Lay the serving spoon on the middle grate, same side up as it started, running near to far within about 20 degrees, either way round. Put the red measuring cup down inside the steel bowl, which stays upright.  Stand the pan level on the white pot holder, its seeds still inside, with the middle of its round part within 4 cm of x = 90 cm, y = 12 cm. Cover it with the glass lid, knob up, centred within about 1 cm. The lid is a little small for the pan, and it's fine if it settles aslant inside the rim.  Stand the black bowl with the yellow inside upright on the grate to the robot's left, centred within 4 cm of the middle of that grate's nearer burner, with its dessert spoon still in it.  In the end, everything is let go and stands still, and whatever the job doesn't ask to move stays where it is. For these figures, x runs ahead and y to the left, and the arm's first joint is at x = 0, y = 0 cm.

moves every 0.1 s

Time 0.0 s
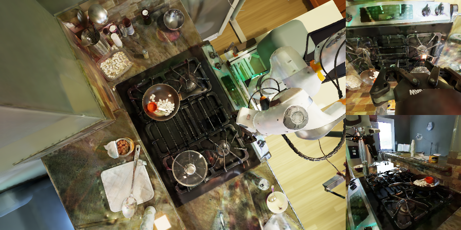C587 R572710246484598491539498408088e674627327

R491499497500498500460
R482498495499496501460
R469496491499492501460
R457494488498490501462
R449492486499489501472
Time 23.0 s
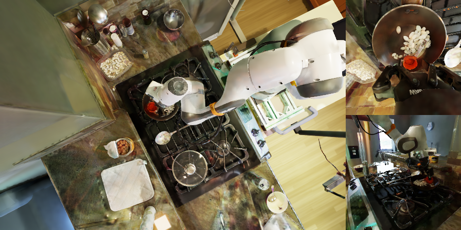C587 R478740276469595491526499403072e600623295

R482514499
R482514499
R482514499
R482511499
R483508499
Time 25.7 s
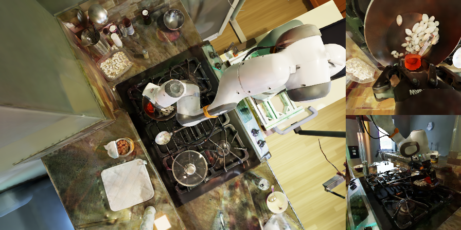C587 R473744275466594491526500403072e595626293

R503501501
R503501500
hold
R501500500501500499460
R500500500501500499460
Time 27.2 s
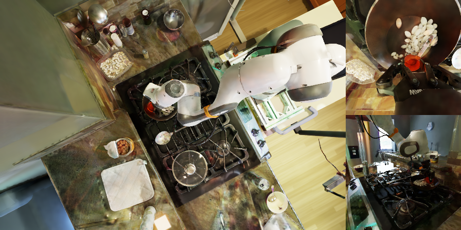C587 R474744275467594491525500403051e596626293

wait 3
R500491501
R500482502
R502462504
R504446505
R508438516500500499490
R512438526500500497490
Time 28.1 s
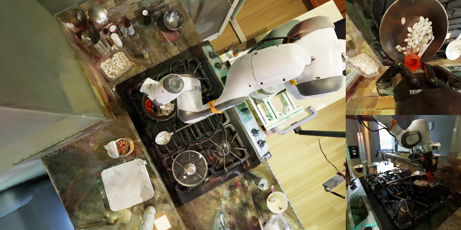C587 R473729279468594492525501403051e601623297

R515457536501500495490
R516476542501500494490
R514492542502499493490
R512501543502498493490
R510504543502497493490
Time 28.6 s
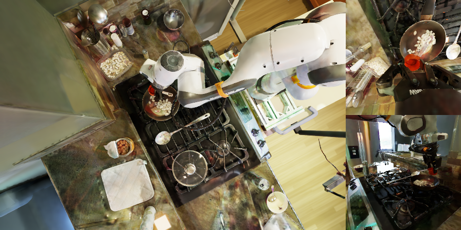C587 R479720295476597494523500403051e608619303

R509504542502497494490
R508502542502496494490
R508502542502496493490
R508501540502496493490
R507502541502497494490
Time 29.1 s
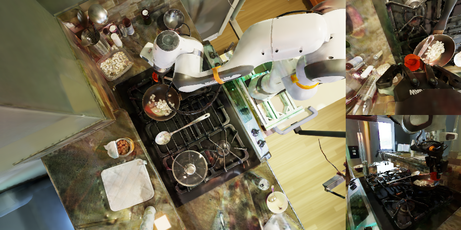C587 R484720313485599496523500403051e607619306

R505503543502497494490
R504504542502497494490
R503505544502496493490
R502506544503496493490
R501507543503496493490
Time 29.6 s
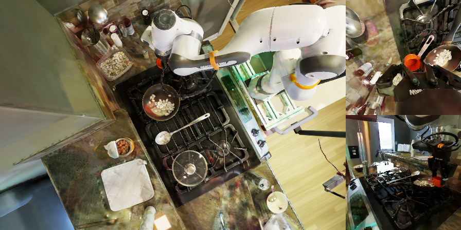C587 R489720330494600498523500403051e606620308

R501507544503497493490
R501507545503497493490
R500507544502497493490
R500506545502496493490
R500506546502496493490
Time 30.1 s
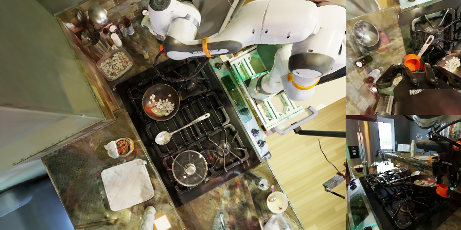C587 R493721347503600500522500403051e601622310

R499507544502496493490
R499507545503496493490
R499507545503496493490
R498507545503496493490
R498507546502496492490
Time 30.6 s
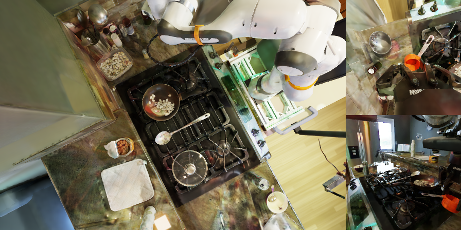C587 R497721365512599503523500403051e595625312

R498507547502496492490
R498508547502496492490
R498510547502496493490
R498511547502496492490
R497512546502496492490
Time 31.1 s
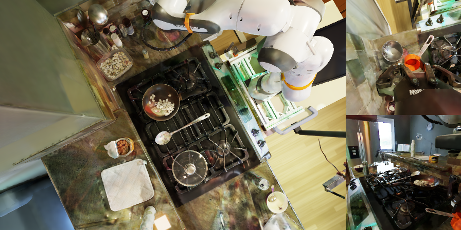C587 R502722382522598505522500403051e587631316

R496519544502496493490
R495526543502496494490
R495530540501496495490
R493525527501496497490
R491526520500496498490
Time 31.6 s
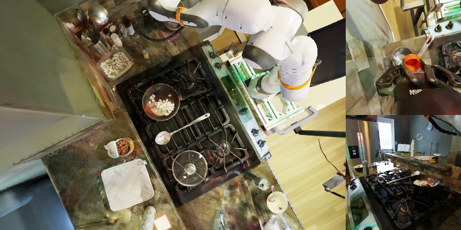C587 R505728397529595508522501402051e579638320

R490525513499496500490
R489525511499496501490e488515510
R489525511499496502490
R487524510499496503490
R486520509499496503490
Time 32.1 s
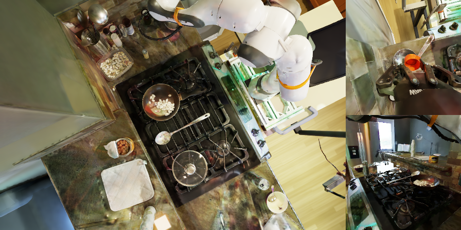C587 R507734400532595507522500402051e577641323

R485519507499496503490
R484518506499495504490
R484519505499495504490
R484520505499496504490
R485520505499496504490
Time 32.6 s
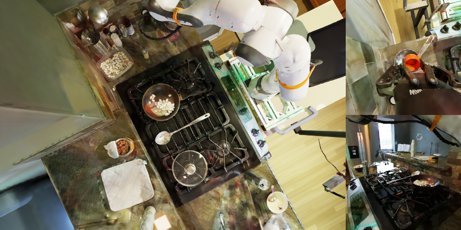C587 R507736402532594507522500403051e576642324

R485518504499496504490
R484516502499496504490
R484513501499496504490
R483512500499496505490
R484511500499496505490
